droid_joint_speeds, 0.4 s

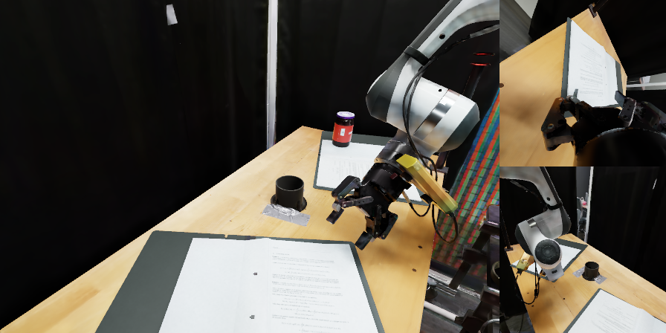R joints -10 21 23 -140 97 143 -37, 465 230 80, 21 75 -63, 62 40 68, 88. Camera 358 661 474, 55 -67 -50, -77 -63 -1

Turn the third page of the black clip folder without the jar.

[0.02, 0.14, -0.01, 0.06, 0.07, 0.00, -0.11, 0.00]
